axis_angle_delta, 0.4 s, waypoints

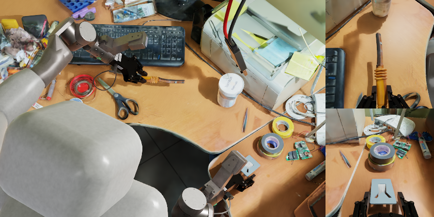R 380 -242 26, 79 -38 -47, -43 -90 0, 55. L 536 153 69, 20 -64 -74, -96 -29 0, 19. Camera -113 -193 1168, 45 19 -87, 39 -92 0

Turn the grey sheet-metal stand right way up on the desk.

right position: 0.1 0.0 0.1; rotation: -0.57 -0.50 0.66 0.3; gripper: 4.0
left position: 0.0 0.0 0.0; rotation: 0.00 0.01 1.00 0.7; gripper: 0.7
